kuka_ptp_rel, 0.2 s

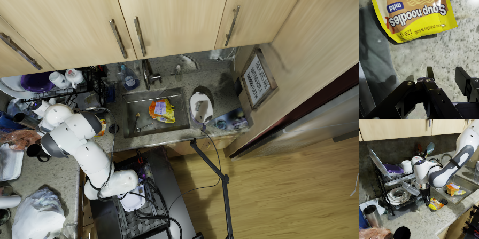R joints -11 25 35 -119 -24 131 -22, 507 205 272, -9 -10 -99, -87 49 3, 36. Camera -156 -297 1464, 34 -15 -93, -40 -92 0

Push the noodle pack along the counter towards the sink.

PTP_REL {A1 -0.15, A2 1.71, A3 -1.72, A4 -1.03, A5 -2.31, A6 3.18, A7 -1.63}
GRIP(36.1)
